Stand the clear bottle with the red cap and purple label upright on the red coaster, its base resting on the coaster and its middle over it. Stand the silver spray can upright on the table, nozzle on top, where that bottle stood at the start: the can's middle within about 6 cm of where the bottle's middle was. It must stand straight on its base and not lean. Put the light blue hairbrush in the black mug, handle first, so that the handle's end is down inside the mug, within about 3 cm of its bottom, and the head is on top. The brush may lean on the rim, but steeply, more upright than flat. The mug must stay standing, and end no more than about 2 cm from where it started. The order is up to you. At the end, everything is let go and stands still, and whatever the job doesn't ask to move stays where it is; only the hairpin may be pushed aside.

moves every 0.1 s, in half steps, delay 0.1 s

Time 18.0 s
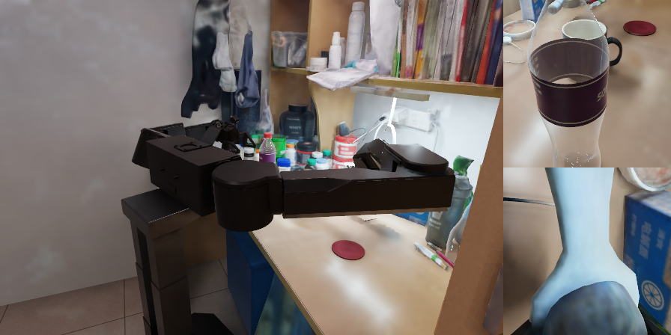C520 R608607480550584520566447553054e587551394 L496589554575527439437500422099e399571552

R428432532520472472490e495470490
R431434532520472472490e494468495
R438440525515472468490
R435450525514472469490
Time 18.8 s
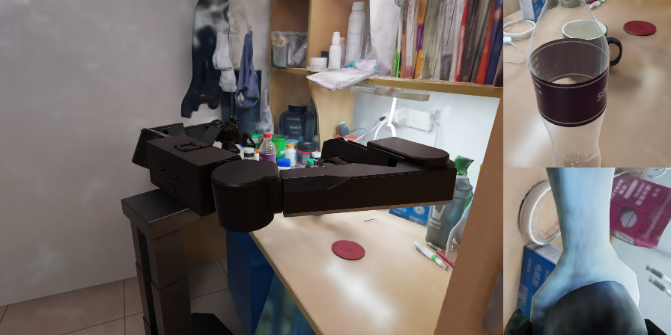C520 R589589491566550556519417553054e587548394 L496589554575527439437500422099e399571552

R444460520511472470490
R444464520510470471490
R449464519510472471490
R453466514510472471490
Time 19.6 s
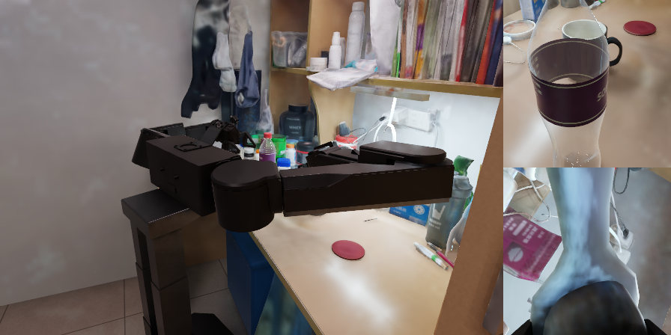C520 R574578499554513583464414537054e587548396 L496589554575527439437500422099e399571552

R468474506507476471490
R472472504508476470490
R476476500507476471490
R480478498505476470490
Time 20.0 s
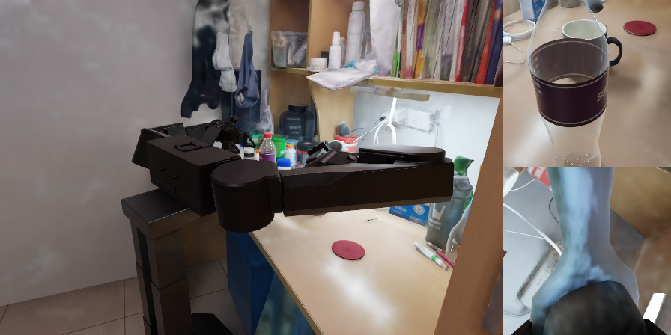C520 R567576503539499592440423524054e587547396 L496589554575527439437500422099e399571552

R482478500505478470490
R486478501507480471490
R489478501508478470490e500498482
R496482499505480470490e500498479
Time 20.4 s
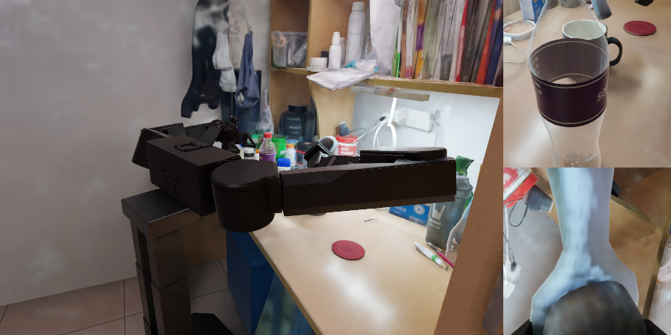C520 R560574504517489598422438507054e586547395 L496589554575527439437500422099e399571552

R511488499506484473490
R510492501505484470490
R513492501504484469490
R513488501504484469490
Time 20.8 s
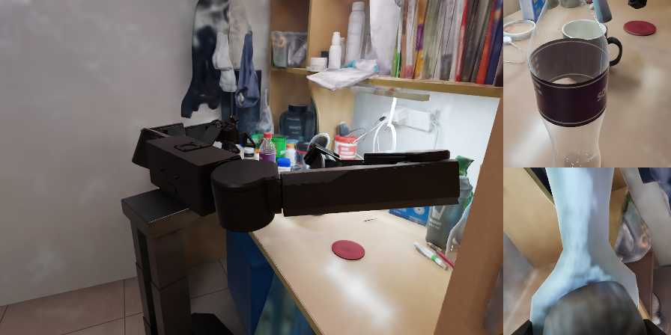C520 R557573504497484599411457490054e587547393 L496589554575527439437500422099e399571552

R518482500507486468490
R516482501507484468490
R518486500504484469490
R520486502505484467490e499496489
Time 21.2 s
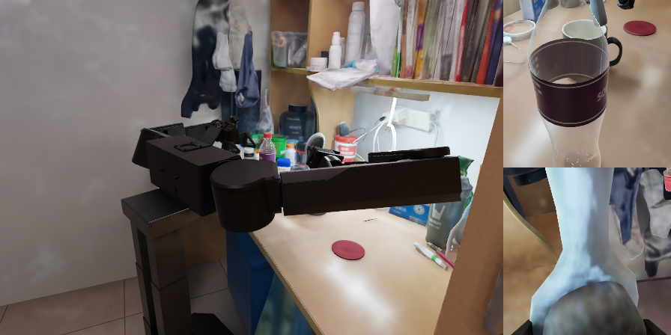C520 R555574504476484596406477473054e586545392 L496589554575527439437500422099e399571552

R520484502507484466490e501500490
R523480502508486470490
R523486502505496483490
R520484505504502496490
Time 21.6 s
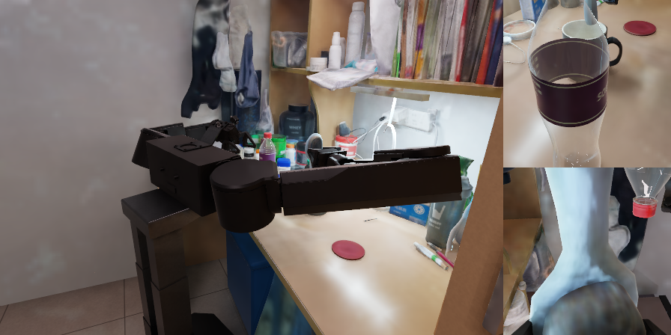C520 R556575504460489591409499460054e586545392 L496589554575527439437500422099e399571552

R507484501
R507484501
R504482501
R503484500
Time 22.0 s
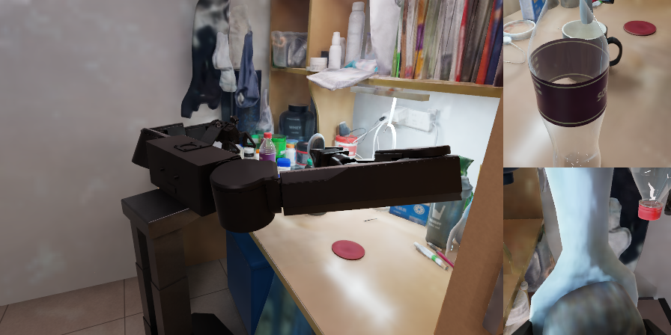C520 R557575504460490591408500460054e586545392 L496589554575527439437500422099e399571552

R503486500
R501486501
R501488501
R503490500
R501494499
R500494500
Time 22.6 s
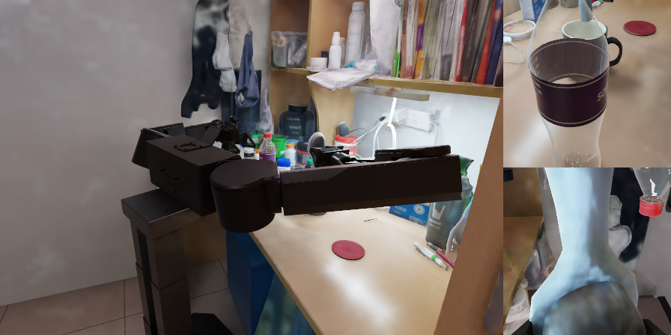C520 R557574504460489591408500460054e586544392 L496589554575527439437500422099e399571552

R500498500
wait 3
R501526499
R501552499
R500582500
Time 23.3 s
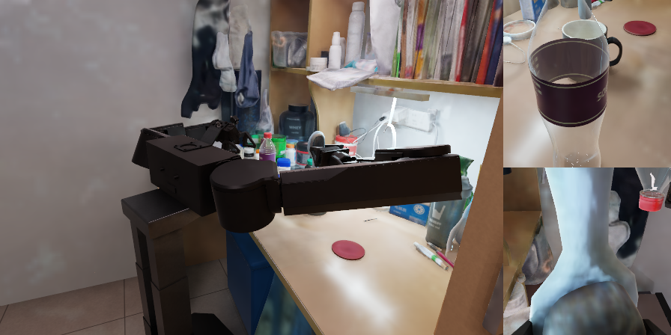C520 R557573504460486591408502460054e586545392 L496589554575527439437500422099e399571552

R500600500492502503490
R497594500492500503490e509558514
R494564500493498502490e506546508
R500548503
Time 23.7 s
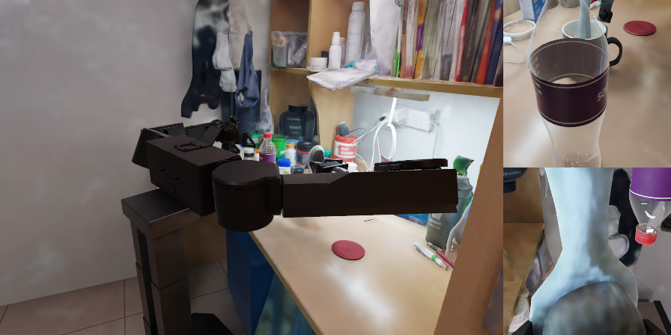C520 R558587504461488591408501461054e588552394 L496589554575527439437500422099e399571552

R499538501
R497540503
R492546500
R492542500
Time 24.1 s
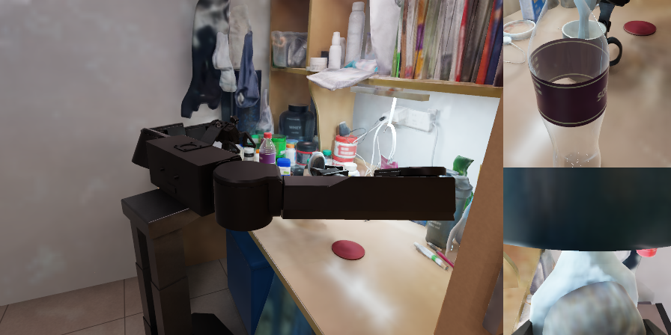C520 R558592504461488591408501461054e588556395 L496589554575527439437500422099e399571552

R494536500
R494538500
R492538500e502528504
R492540500e502528504
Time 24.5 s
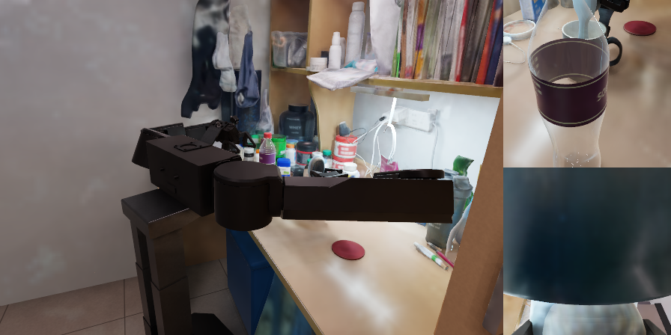C520 R558595504461487591408502461054e588558396 L496589554575527439437500422099e399571552

R493532499
R496518502
R494514500
R493514502
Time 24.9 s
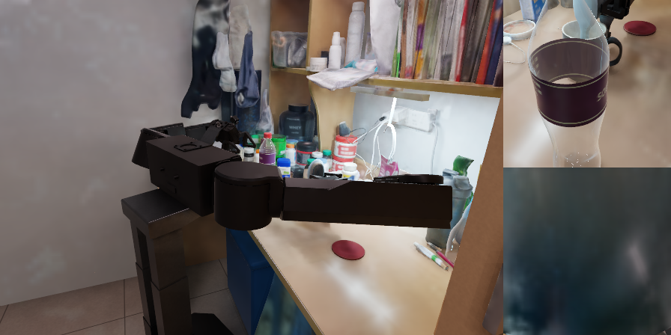C520 R559598504461488591408501461053e588561396 L496589554575527439437500422099e399571552

R492514500
R492514500
R492514500
R494512500
R497506500
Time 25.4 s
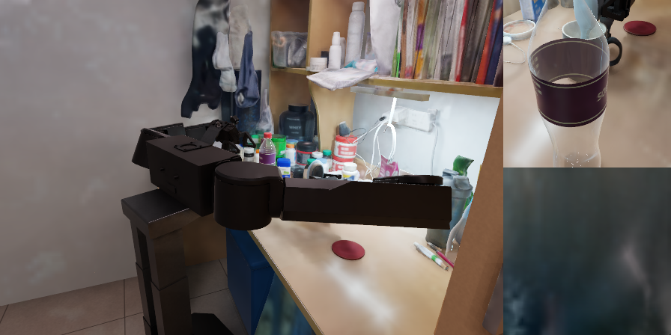C520 R558599504461489591408500460053e588562396 L496589554575527439437500422099e399571552

hold
hold
hold
R500502500500500500539
R500502500500500500539
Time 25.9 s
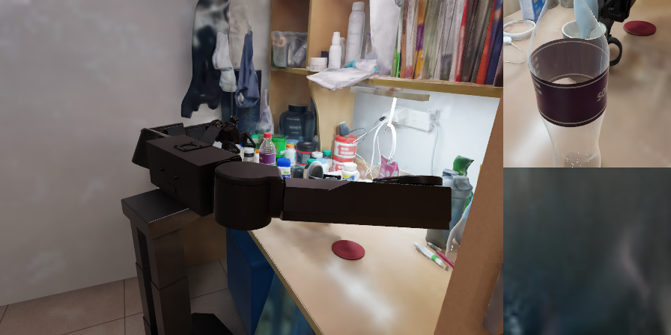C520 R558599504461489591408500460053e588562396 L496589554575527439437500422099e399571552

R497500500500500500534
R499500499500500500513
hold
hold
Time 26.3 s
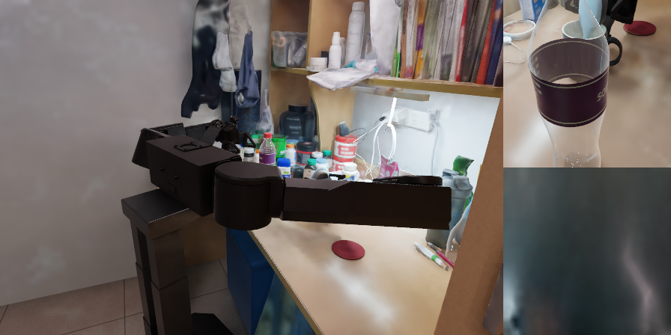C520 R558600504461489591408500460091e588562396 L496589554575527439437500422099e399571552

hold
hold
R505498486 L521506492
R510498471 L542512486
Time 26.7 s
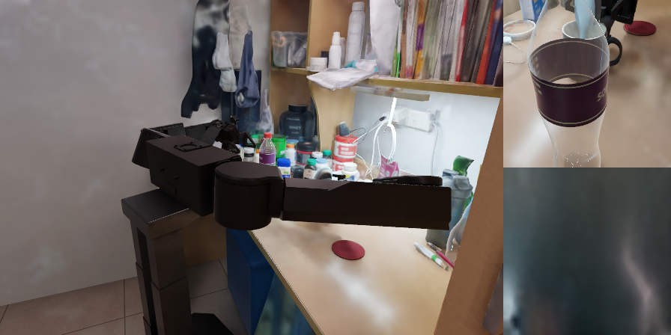C520 R558600504460489591408500460091e588562396 L497589554575527440438500422099e400572552

R522498458 L558516471501502501500
R528496450 L567514461
R515496462 L546506464501506501500
R512496463 L536502465
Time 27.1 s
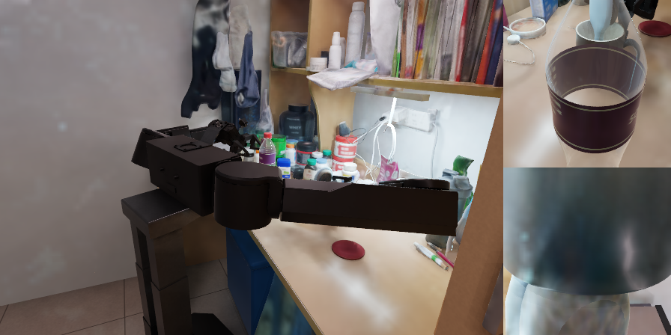C520 R562600498462488592408501461091e588562390 L506592551576528442439500421099e404574553

R508496459 L535498467
R513494458 L535498461
R510492474 L522498469501506499500
R505490480 L517500475
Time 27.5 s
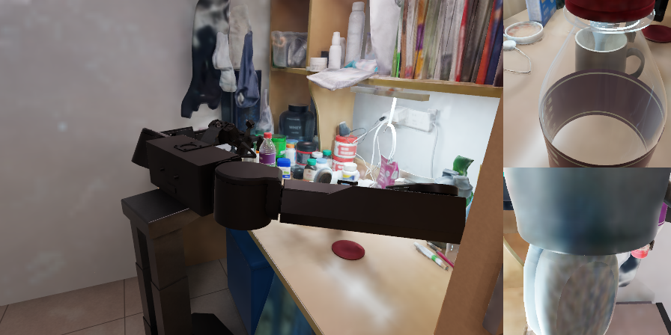C520 R565600491462489592408500462091e588561383 L513592547576528441439499421099e408576554

R503488479 L517500481
R509490475e497498470 L518498476
R509490478e497500473 L518498476
R506486484 L516498479
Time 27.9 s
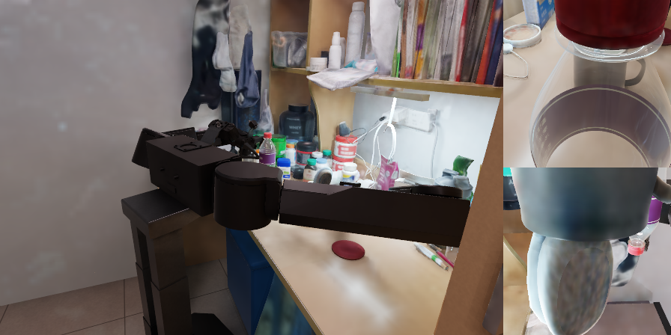C520 R566600487461489592408500461091e588561380 L516592544576529441439500421099e410577554

R502494483 L514498481
R502496483 L514498481
R503496484 L513498482
R499494489 L508498485
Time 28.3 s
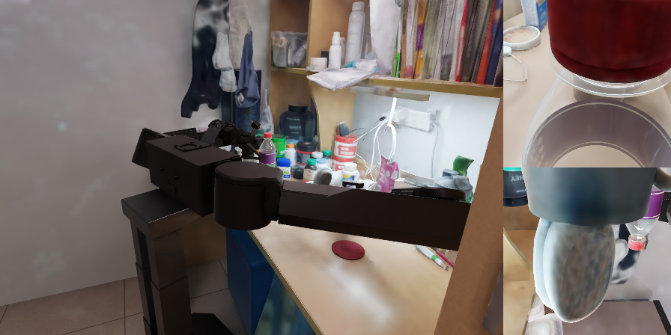C520 R567599485461489592408501461091e587561377 L518593542576529441439500421099e411577555

R498494493 L506498490
R497494495 L504498493
R497496495 L504498493
R497496495 L504498493
R497494495 L504498493
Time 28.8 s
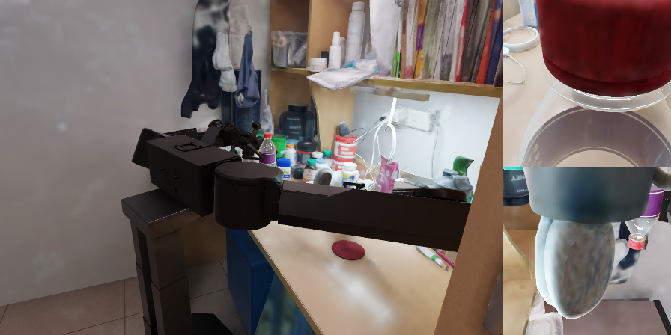C520 R568599484461489592408501461091e587561377 L519593542575529441438500421099e412578555

R498496496 L504496493
R499496499 L501498496
hold
hold
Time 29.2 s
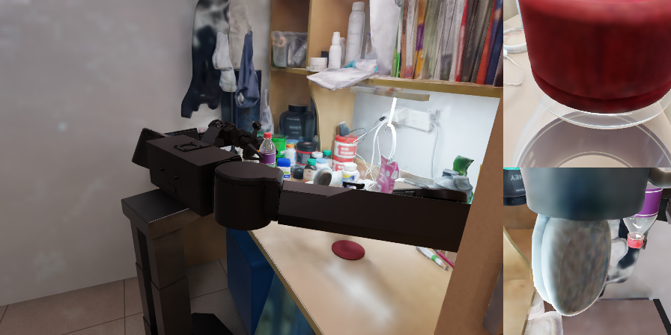C520 R567599484461489592408500461091e587561376 L519593541575529440438500422099e412578555

hold
hold
L500500500500500500460
L500500500500500500460
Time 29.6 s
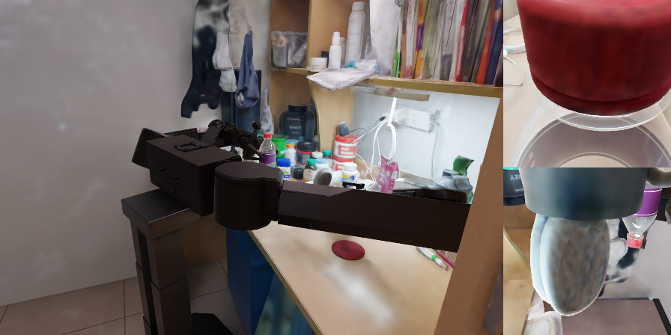C520 R567599484461489592408500461091e587561376 L519592541575529440438500422092e412578555

L500500500500500500460
L500500500500500500460
L500500500500500500460
L500500500500500500460
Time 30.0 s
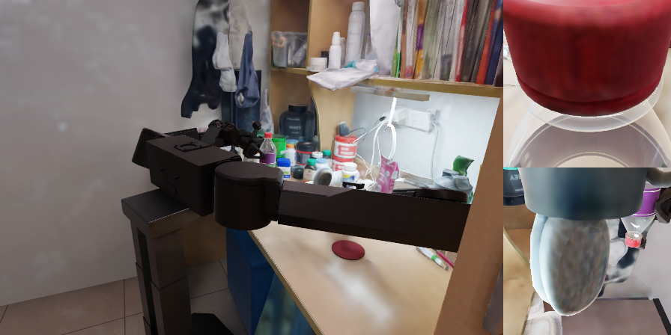C520 R567599484461489592408500461091e587561376 L519592541575529441438500422064e412578555

hold
R511490502 L501474487
R521480503497502500500 L499450475
R530476505497506497500 L496454448500504497490
R530472505501504496500 L495468431503506497490
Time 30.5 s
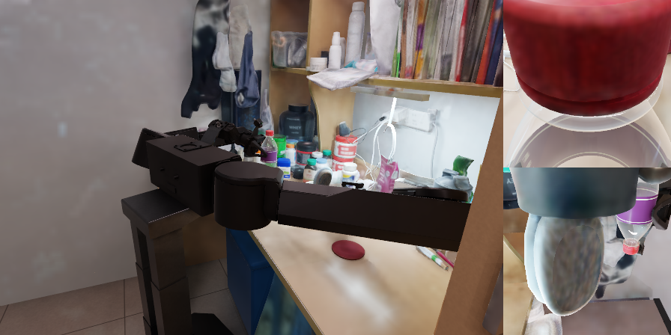C520 R567598484460490591408498460091e587560376 L520588537575529441438500421063e412577555

R530478505 L491486423500506500490
R529484507500506497500 L490494451
R532480510500506494500 L491498449
R532474507501504496500 L498494445500502500490
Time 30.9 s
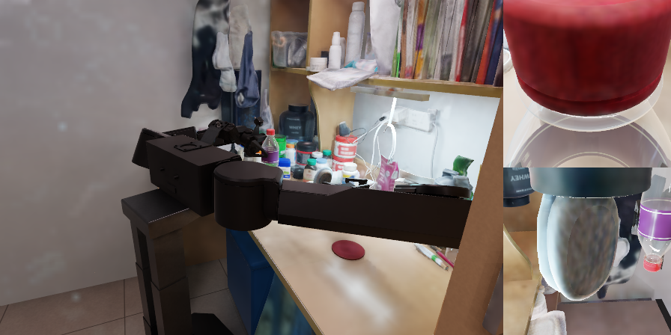C520 R569596484460491591408498460091e587558375 L521586525574529439436501423063e411577555

R542470508501506496500 L495492421500508500490
R534476507500506497500 L497492449
R534474507501506496500 L500492446
R534472507501506496500 L509494439
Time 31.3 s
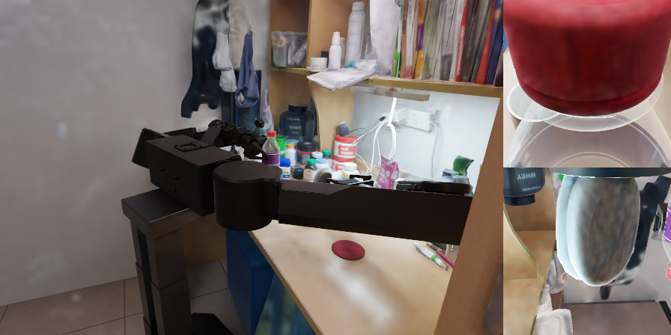C520 R572593484461492592408499461091e586556375 L521585515574529439436500423063e412577555

R543464509501508496500 L509492414500508497490
R534472507501506496500 L502494440500510497490
R536472505501506496500 L505494446501508499490
R536472505500506497500 L517496445
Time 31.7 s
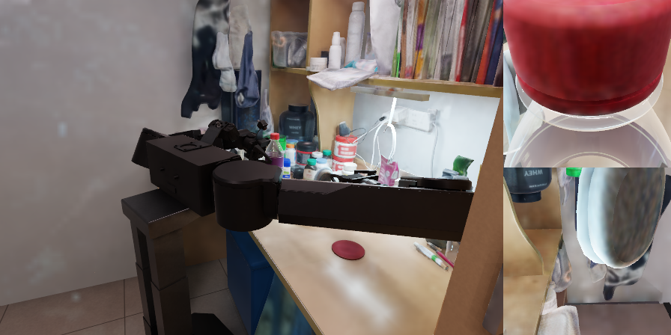C520 R576589485463494592407499462091e586554375 L523584504572529437434500425063e417580555

R544466507501508496500 L518492420499506499490
R536474505501506496500 L506494439499508499490
R534474507500506497500 L510500447500506500490
R534470507500506497500 L524502446
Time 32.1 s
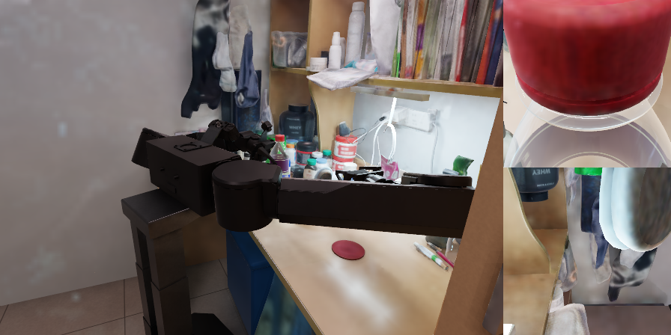C520 R580586486464495593407499464091e586552375 L527583493572528436434501425063e425583555

R540462509500506494500 L525498423500508500490
R532472507501504496500 L511500440500510500490
R533472508501506496500e500498500 L516502452
R533472508500506497500 L530504452
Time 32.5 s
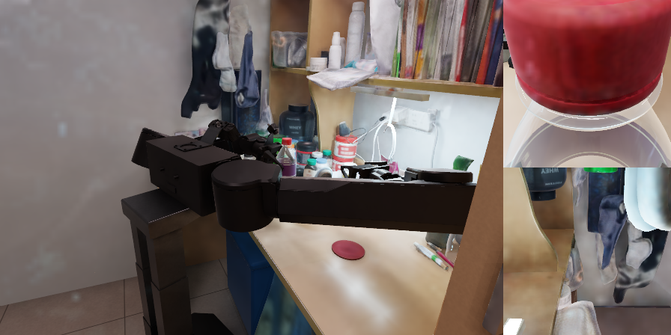C520 R584582486466498594406500466091e586550374 L532583482571528435432501426063e435587555

R537464509504506498500 L534502429500506500490
R529482507 L515498444500510500490
R530478508500504497500 L522500458
R530468511500504497500 L537502458
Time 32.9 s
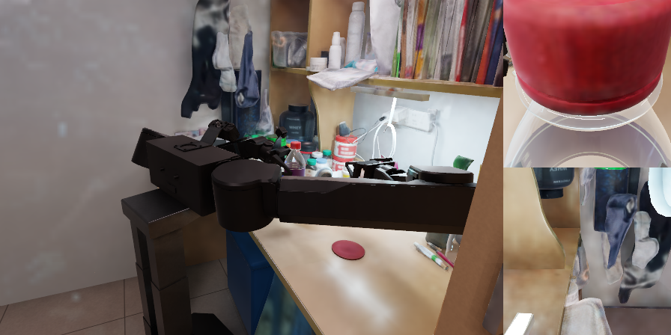C520 R587580486467498594406500467091e586550374 L537583472570528434432500427063e448591552

R539462513500506494500 L545500435500506500490
R525472511 L527500455500506500490
R527474508 L537504474
R530472508500504497500 L551508473
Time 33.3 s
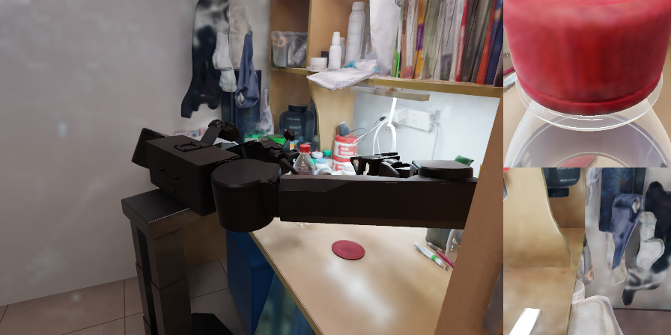C520 R591576487468500595405500468091e585548375 L543583462568527432429500429063e460593548

R538464512500506497500 L559504449501502501490
R525470511 L536504463
R526476510501504496500 L540506477
R529474510498504496500 L554510476
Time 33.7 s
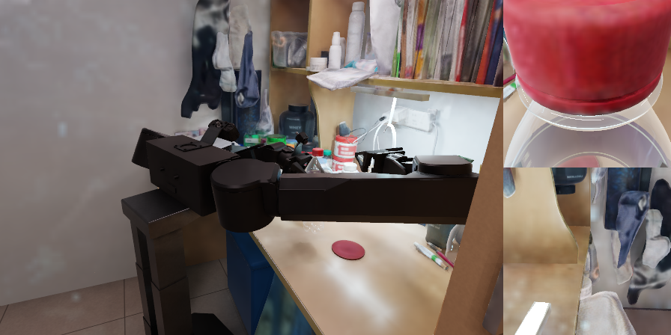C520 R595572488469500595405500469091e585547376 L551583454568526431429501430063e471594543

R536464511498506496500 L567508458502500504490
R526470510501504496500 L541504467
R527474508500504497500 L547506480
R527476508 L556510483
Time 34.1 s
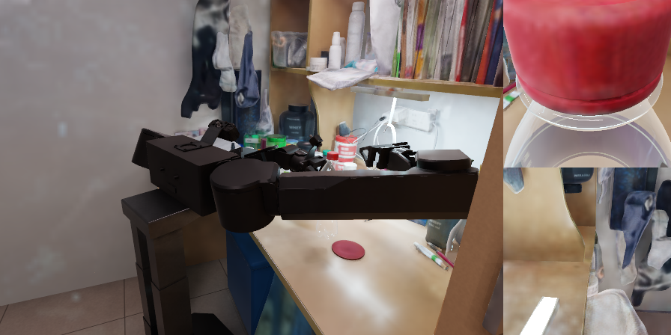C520 R599569488471502596404501471091e585545377 L559584446567527431428500430063e481595537

R530468511501506496500 L562510472
R526474510501506496500 L547506472503502500490
R523478507 L536518487
R523480507 L533528500
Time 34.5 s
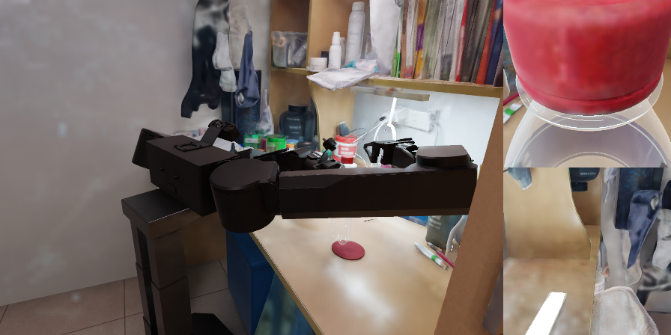C520 R602566489472503596404501472091e585544378 L568585441567527431428501431063e488594532

R522478509500504497500 L524530497
R520480507 L518526495
R517482508 L514524496
R517486508 L514524496
